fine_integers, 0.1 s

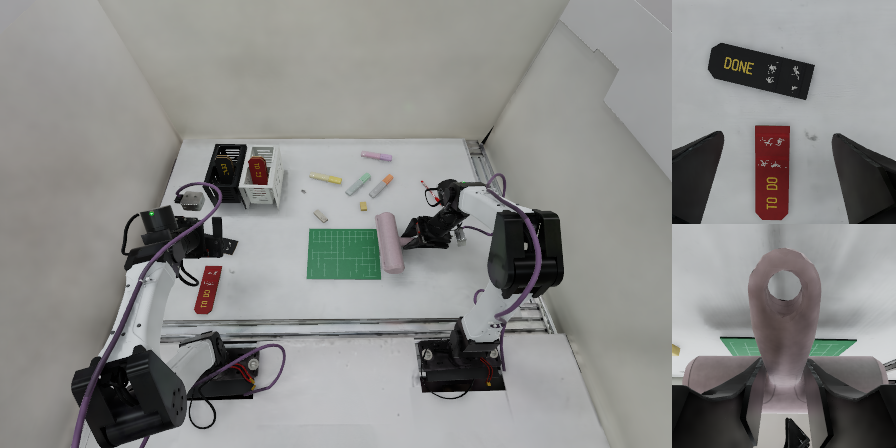R 305 -216 55, -1 34 -94, -100 -2 1, 29. L 285 349 130, 69 -3 -73, -6 -100 -2, 88. Camera -110 19 852, 52 -3 -85, -4 -100 0
30515,-21576,5545,-20542,20183,3701,2942,28479,34911,12993,29150,-984,11598,8765

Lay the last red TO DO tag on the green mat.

30521,-21583,5547,-20545,20178,3678,0,24614,35695,9666,29437,-1415,9988,8808
